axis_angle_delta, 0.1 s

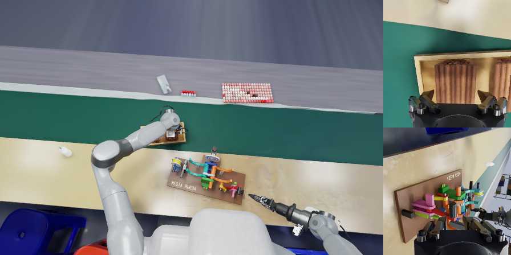R 253 -248 191, 40 78 -49, 8 50 86, 34. L 635 194 46, 25 6 -97, -16 99 2, 88. Camera 69 37 1256, 44 2 -90, 8 -100 1

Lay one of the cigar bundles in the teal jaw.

right position: 0.0 0.0 0.0; rotation: -0.96 0.28 -0.05 0.1; gripper: 3.5
left position: 0.1 0.0 -0.6; rotation: -0.47 0.57 0.67 0.1; gripper: 8.9
